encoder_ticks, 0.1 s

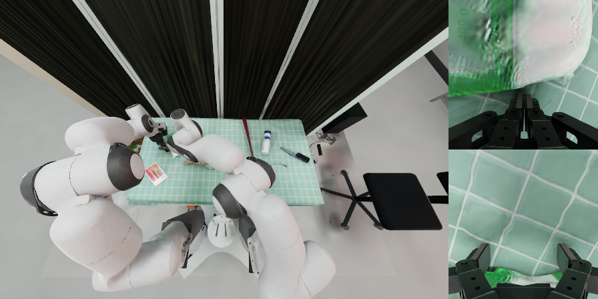R joints 31 58 13 -70 -10 128 65, 565 252 15, -3 5 -100, -90 -43 0, 67. L joints 12 36 8 -106 -12 117 46, 502 405 22, -36 -24 -90, -82 -39 43, 1. Camera 216 -4 860, 35 1 -94, 6 -100 1
2406,2710,2198,1247,1932,3506,2784,67,2185,2461,2139,838,1908,3378,2577,1

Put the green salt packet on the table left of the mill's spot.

2406,2709,2197,1247,1932,3505,2784,67,2184,2463,2139,841,1909,3377,2576,0
